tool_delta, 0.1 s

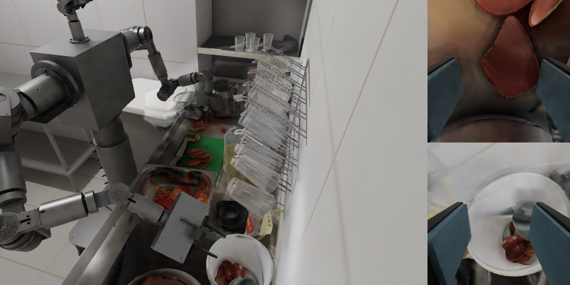R 5 637 363, 83 52 -17, -42 40 -81, 45. L -25 856 1327, 0 100 0, -85 0 52, 59. Camera 888, 0 63 78, 100 0 0

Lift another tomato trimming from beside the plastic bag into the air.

R501499496500500500501 L501500499500500500501
